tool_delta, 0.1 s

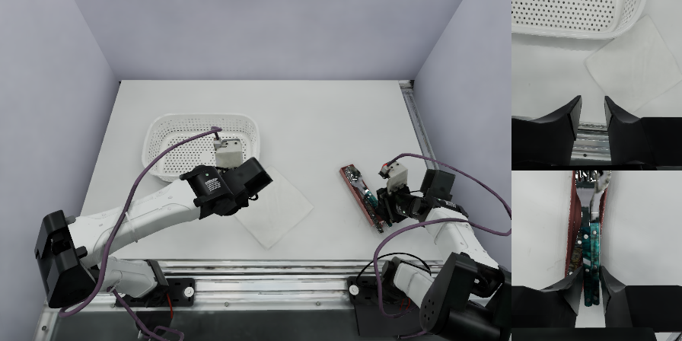R 371 817 341, -30 77 56, 88 -1 48, 24. L -66 695 325, -7 77 63, 99 0 11, 34. Camera 856, 0 87 50, 100 0 0

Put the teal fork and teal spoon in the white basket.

R521497475501503501476 L500500500500500500499
